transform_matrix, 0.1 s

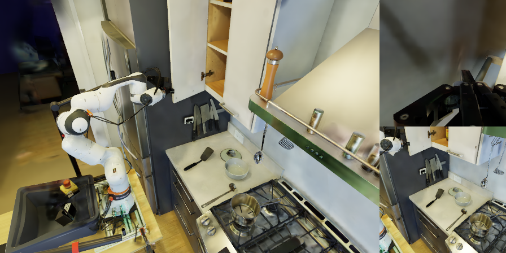R 484 325 595, 68 68 -26, 71 -71 1, 0. Camera -19 -980 1290, 36 72 -59, 89 -45 0
matrix: 0.173 0.709 0.683 0.484 0.188 -0.705 0.684 0.325 0.967 0.010 -0.255 0.595; gripper: 0.000

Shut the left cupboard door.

matrix: 0.185 0.698 0.692 0.504 0.181 -0.716 0.674 0.288 0.966 0.000 -0.258 0.594
